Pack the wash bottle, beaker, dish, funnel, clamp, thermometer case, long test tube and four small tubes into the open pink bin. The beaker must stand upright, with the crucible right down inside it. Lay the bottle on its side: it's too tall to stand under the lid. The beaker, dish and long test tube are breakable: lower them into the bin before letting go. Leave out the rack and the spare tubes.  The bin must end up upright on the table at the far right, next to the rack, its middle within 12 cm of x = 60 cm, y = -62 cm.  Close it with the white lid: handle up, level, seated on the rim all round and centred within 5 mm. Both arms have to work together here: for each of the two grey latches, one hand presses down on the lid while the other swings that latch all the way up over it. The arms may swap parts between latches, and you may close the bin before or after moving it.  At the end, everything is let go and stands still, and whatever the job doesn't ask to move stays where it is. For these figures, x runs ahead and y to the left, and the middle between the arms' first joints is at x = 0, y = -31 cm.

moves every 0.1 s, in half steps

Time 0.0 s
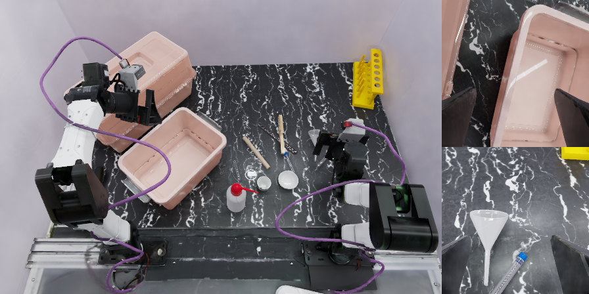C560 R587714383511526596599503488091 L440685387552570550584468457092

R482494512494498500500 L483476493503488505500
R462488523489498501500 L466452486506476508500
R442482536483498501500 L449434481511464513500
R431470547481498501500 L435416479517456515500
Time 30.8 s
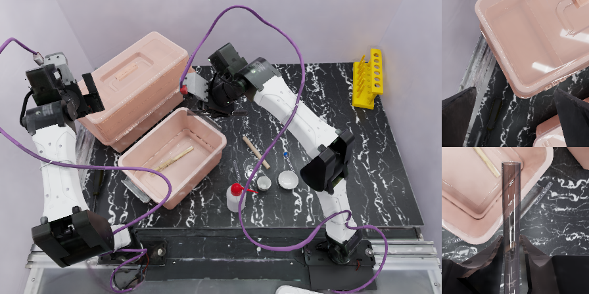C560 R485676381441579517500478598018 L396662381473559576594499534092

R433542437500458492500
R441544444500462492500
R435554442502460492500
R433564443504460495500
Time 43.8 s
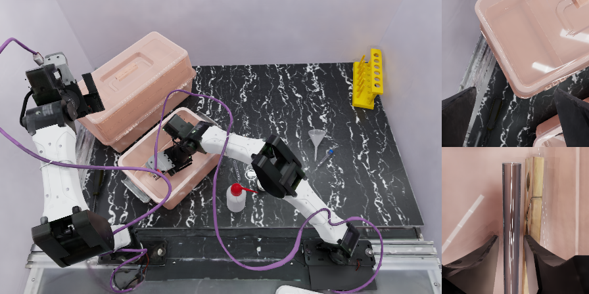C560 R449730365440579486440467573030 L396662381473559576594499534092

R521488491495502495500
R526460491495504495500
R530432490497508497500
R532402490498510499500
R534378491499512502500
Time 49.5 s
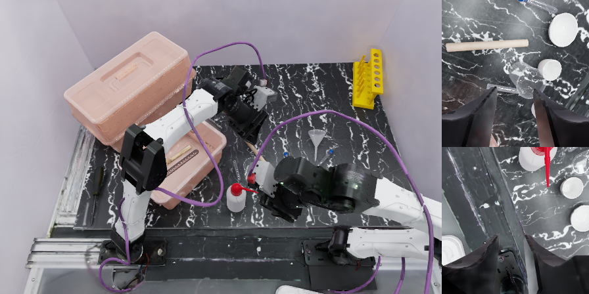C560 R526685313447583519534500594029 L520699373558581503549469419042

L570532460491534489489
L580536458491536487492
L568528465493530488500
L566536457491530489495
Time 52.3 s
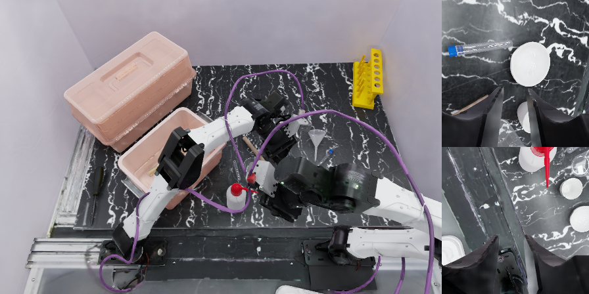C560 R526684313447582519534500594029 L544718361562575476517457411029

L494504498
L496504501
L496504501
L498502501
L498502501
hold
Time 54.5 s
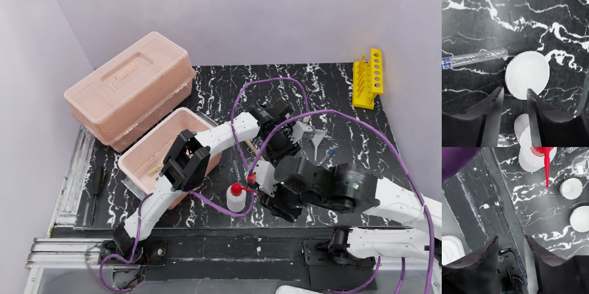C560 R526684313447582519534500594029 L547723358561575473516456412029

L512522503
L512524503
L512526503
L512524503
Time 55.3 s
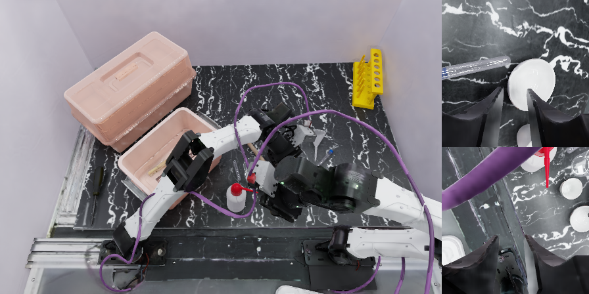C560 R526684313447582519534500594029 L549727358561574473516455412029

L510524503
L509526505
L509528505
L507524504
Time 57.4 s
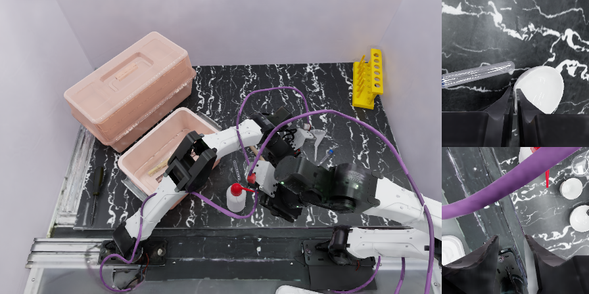C560 R526684313447582519534500594029 L550731357561574473516455412005

L503494503
L497468503502500499504
L489442501
L479410500
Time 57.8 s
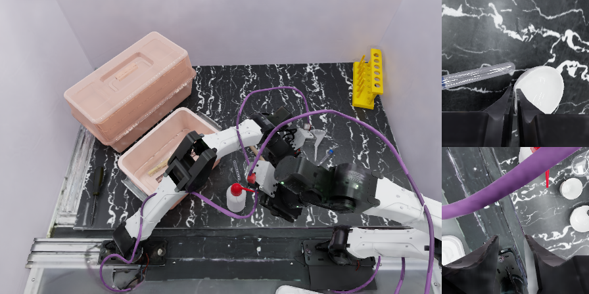C560 R526684313447582519534500594029 L550731357561574473516455412005

L470378498
L469356499
L466348503504500495500
L471382506504498495500
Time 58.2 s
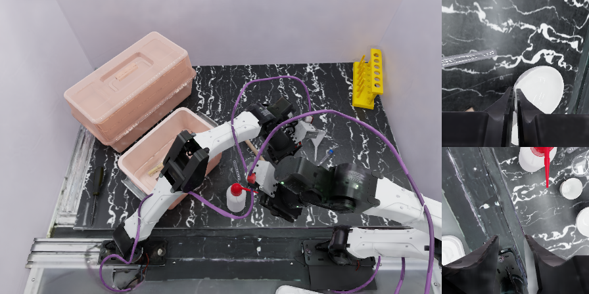C560 R526684313447582519534500594029 L548716357561574473514456411005

L474424505
L477460500
L484472499
L485474500
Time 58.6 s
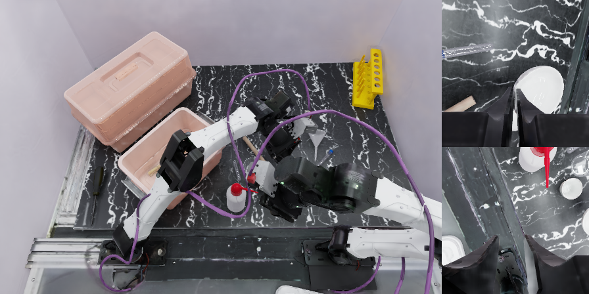C560 R526684313447582519534500594029 L546713356561575473515456412005

L489472503
L495472505
L501474504
L506480502
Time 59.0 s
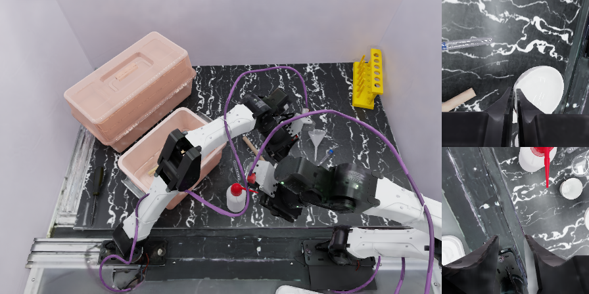C560 R526684313447582519534500594029 L544710357561575474516455412005

L506490500
L505500497
L503504497
L502504499
L502504499
L502504499
L502504499
L502504499
L502504499
L502504499
L502504499
L502504499
L500504500
L501506498
L501506498
L501506498
L477482500502496501500
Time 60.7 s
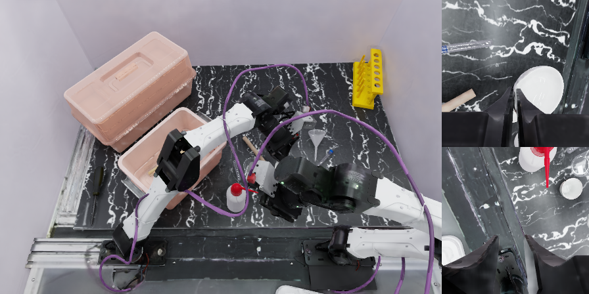C560 R526684313447582519534500594029 L544708357562574474515456412005

L454460501504490499500
L419432508506482500500
L393400526511472497500
L394398545516468496500
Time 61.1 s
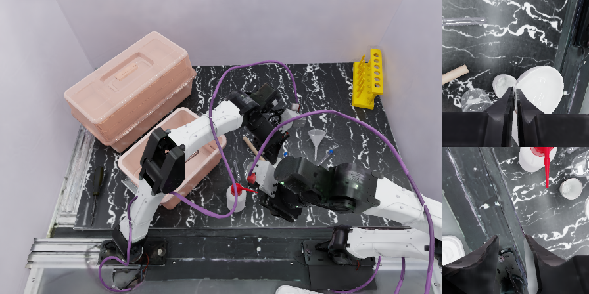C560 R526684313447582519534500594029 L534699356564574477519456412005

L399420548515468498500
L409452543510470503500
L432490528504476509500
L430496528502476509500
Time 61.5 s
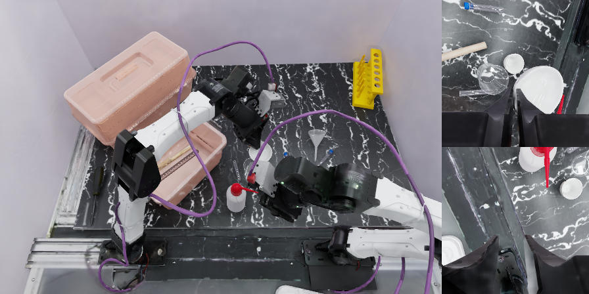C560 R526684313447582519534500594029 L522688361568572489528461412005

L421490529504474509500
L406480530504472507500
L419476529505474505500
L418478525505474505500
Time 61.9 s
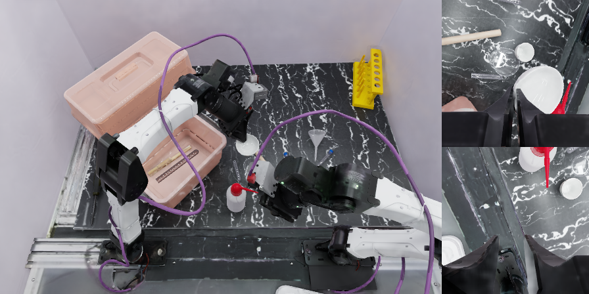C560 R526684313447582519534500594029 L512683365570572498536463414005

L413486521504474507500
L403494520501472511500
L415496522502476509500
L413500521502474509500
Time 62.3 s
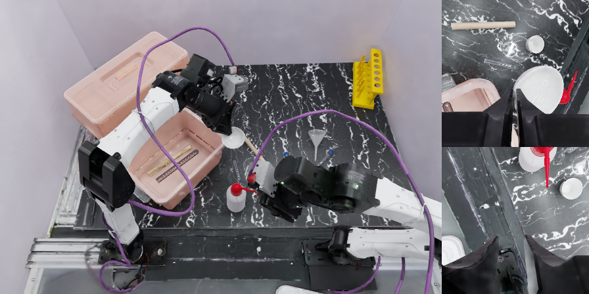C560 R526684313447582519534500594029 L501679368570571507544465417005

L410508518501476511500
L397514519501472511500
L413512519503478511500
L417530516502478513500
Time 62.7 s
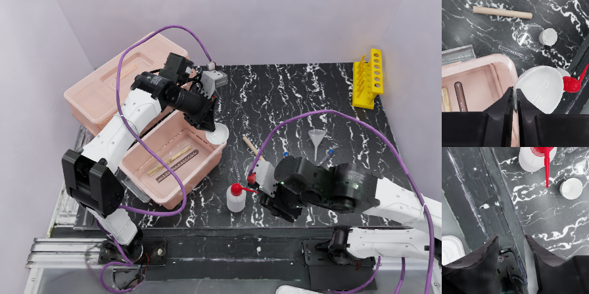C560 R526684313447582519534500594029 L489678371568572515553466422005

L421548515504480514500
L412570519502478515500
L427556523504482514500
L443560523509484513500
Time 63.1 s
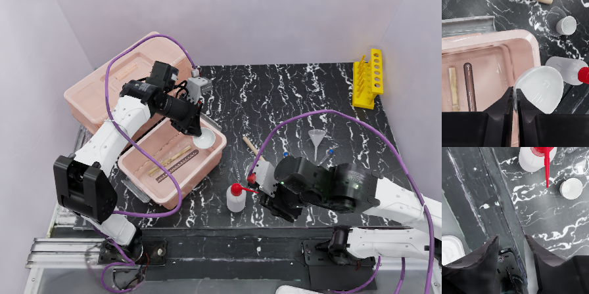C560 R526684313447582519534500594029 L479685371563575519561467428005

L455572518509486513500
L451592511508486515500
L458568517509486513500
L463568519511486513500
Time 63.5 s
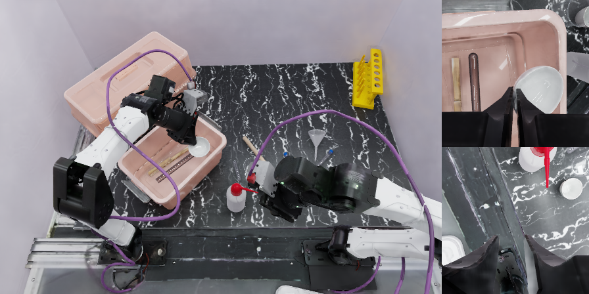C560 R526684313447582519534500594029 L475696370560577521565469430005

L470572517511488513500
L466592509509486513500
L471576508507486512500
L472576511507486512500
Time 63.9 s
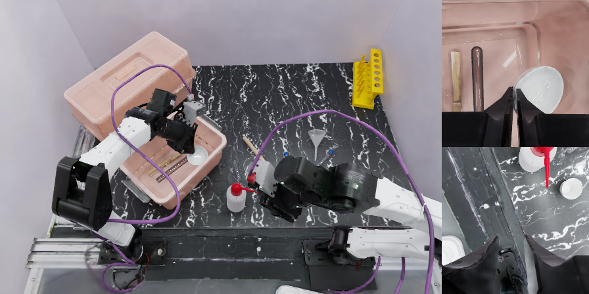C560 R526684313447582519534500594029 L472707369556580523567472431005

L475570514509486511500
L476574510507486510500
L477572506506486510500
L483560510506488508500
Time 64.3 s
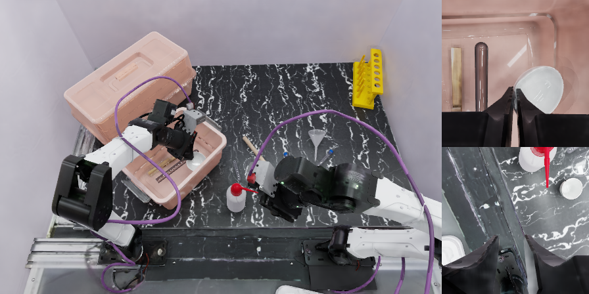C560 R526684313447582519534500594029 L470716368553581526570476432005

L485554510506488508500
L485548508504488507500
L486548506502490507500
L488546505500490506500
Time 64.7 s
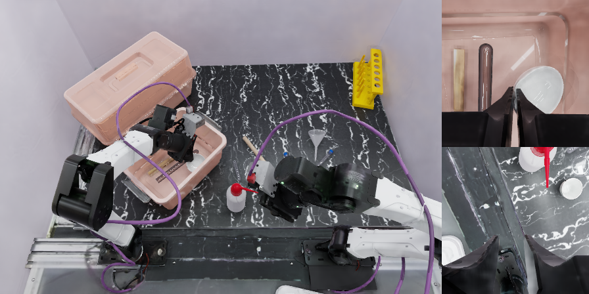C560 R526684313447582519534500594029 L470720369553580530570478432005

L488546505498492506500
L487548502496492507500
L487550501496492507500
L487548496494492507500
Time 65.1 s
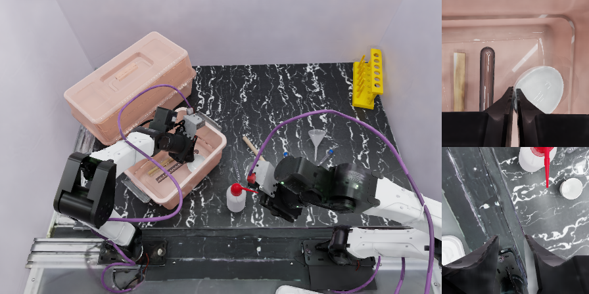C560 R526684313447582519534500594029 L470722370553579530570479432005

L487542496496492507500
L487536496496492507500
L486532498496492507500
L487532496494492507500
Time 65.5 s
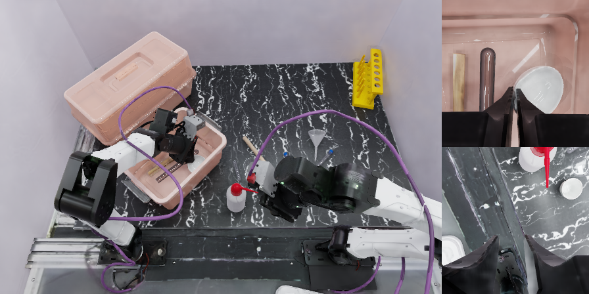C560 R526684313447582519534500594029 L470723370553579531570479432005

L487532494493492509500
L485532494493492509500
L487528494494492507500
L490518497496494505500
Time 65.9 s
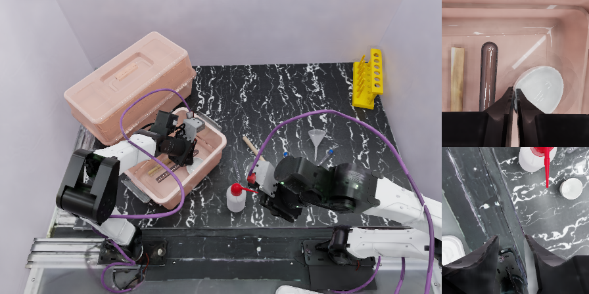C560 R526684313447582519534500594029 L468727369550581530573479435005

L496506501
hold
hold
hold
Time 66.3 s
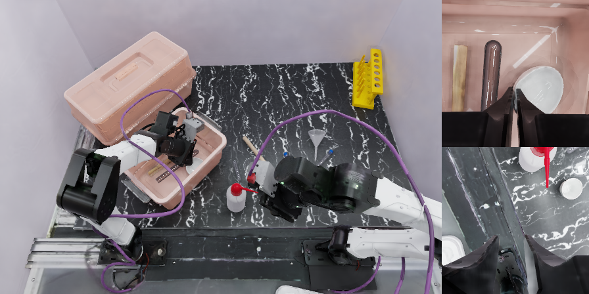C560 R526684313447582519534500594029 L468727369549582531574480436005

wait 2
L501498498500502500518
L501498498500502500518
L501498498500500500515
hold
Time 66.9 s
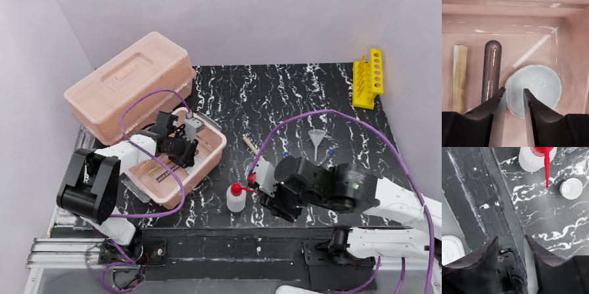C560 R526684313447582519534500594029 L468727369549582531574480436022

hold
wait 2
L499472498500498500500
L499444498501494498500
L513404506501488498500
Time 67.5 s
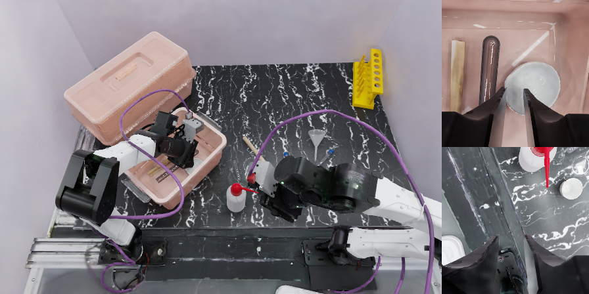C560 R526684313447582519534500594029 L468726368548582530575479437022

L531370521503482497500
L549350533505474497500
L557354527501468498500
L557366518496458499500
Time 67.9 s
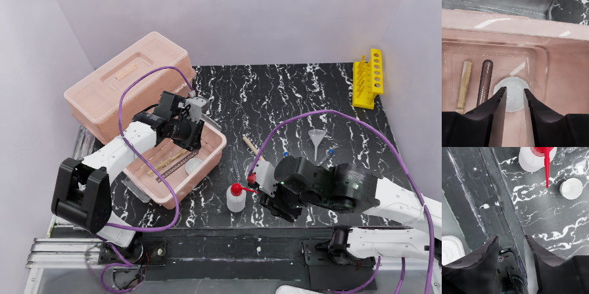C560 R526684313447582519534500594029 L477704374548578539579480443022

L555372518494452498500
L557392520492446500500
L556414524489444501500
L557452527489440503500
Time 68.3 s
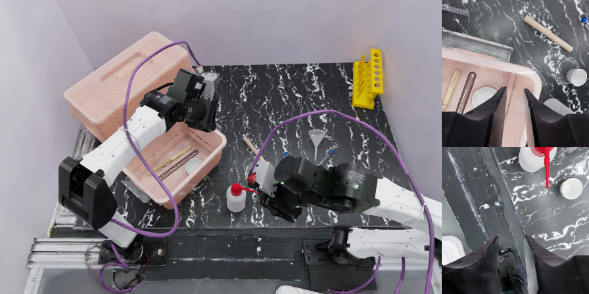C560 R526684313447582519534500594029 L489684379542576549588477459022

L559478527489436503500
L560502530491434504500
L561512534493432502500
L559530535495430503505
